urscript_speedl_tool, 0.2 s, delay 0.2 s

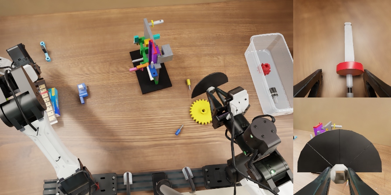R 192 651 274, -42 15 89, 90 0 43, 25. L -552 877 437, -76 63 17, 23 1 97, 57. Camera 891, -1 93 37, 100 1 0

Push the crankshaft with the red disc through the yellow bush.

speedl(in_tool([0.000, 0.000, 0.000, 0.00, 0.00, 0.00]), a=5) # right
rq_move(255) # right
speedl(in_tool([-0.003, -0.001, -0.002, 0.00, 0.00, 0.00]), a=5) # left
rq_move(98) # left
